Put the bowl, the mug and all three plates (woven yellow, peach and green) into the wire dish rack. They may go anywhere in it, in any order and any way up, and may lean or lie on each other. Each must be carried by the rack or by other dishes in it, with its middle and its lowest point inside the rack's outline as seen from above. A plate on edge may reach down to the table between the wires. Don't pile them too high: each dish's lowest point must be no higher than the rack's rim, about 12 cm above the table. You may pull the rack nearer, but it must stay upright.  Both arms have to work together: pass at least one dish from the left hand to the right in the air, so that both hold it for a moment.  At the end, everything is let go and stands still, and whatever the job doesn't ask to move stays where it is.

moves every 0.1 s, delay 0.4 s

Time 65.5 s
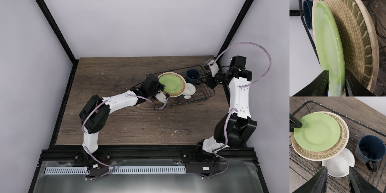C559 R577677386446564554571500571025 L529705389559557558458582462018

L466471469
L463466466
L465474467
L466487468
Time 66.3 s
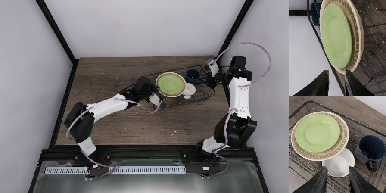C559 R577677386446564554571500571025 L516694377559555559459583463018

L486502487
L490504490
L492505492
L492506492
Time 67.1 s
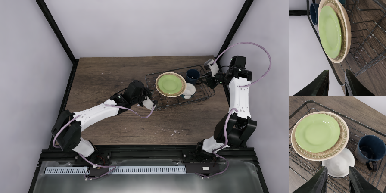C559 R577677386446564554571500571025 L510694371559557558458582462018

hold
hold
hold
hold
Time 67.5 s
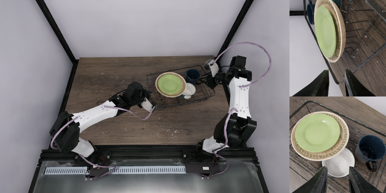C559 R577677386446564554571500571025 L509694370559557557458582462018

hold
hold
hold
hold
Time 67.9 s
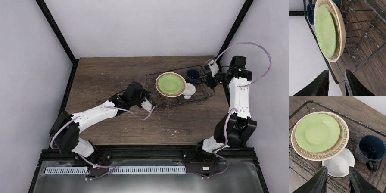C559 R577677386446564554571500571025 L509695370559557557458582462018

hold
hold
hold
hold
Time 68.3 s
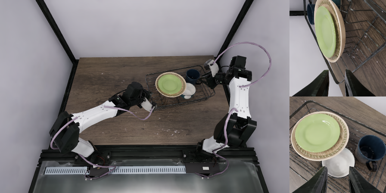C559 R577677386446564554571500571025 L509695370559557557458582462018

hold
hold
hold
hold
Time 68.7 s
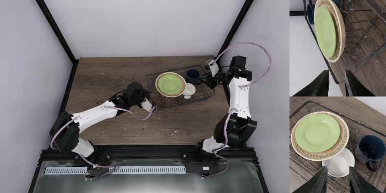C559 R577677386446564554571500571025 L509695370559557557458582462018

done
